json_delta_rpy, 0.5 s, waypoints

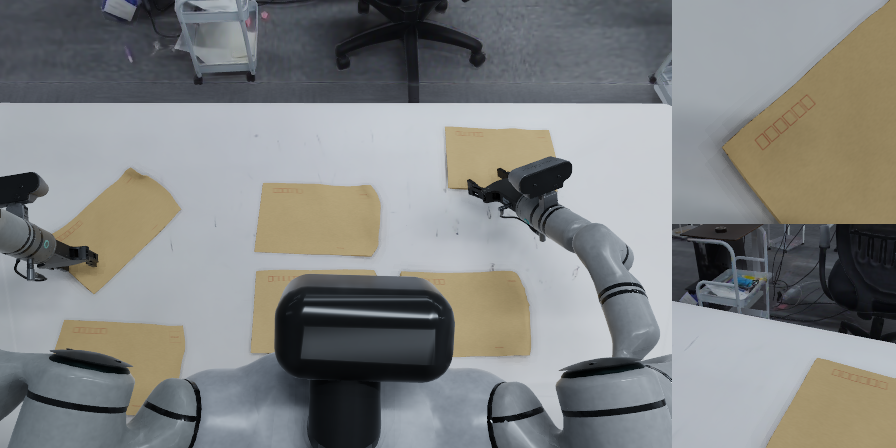R 503 -294 45, 75 30 -59, 39 -92 2, 64. L 310 494 48, 19 2 -98, 19 -98 1, 46. Camera -49 7 944, 45 1 -89, 1 -100 0

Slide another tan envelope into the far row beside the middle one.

{"right": {"position": {"x": 32.6, "y": -10.7, "z": -19.4}, "rotation": {"roll": 1.0, "pitch": 0.0, "yaw": 1.0}}, "left": {"position": {"x": -16.2, "y": 4.2, "z": -4.6}, "rotation": {"roll": -2.4, "pitch": 8.3, "yaw": -15.3}}}
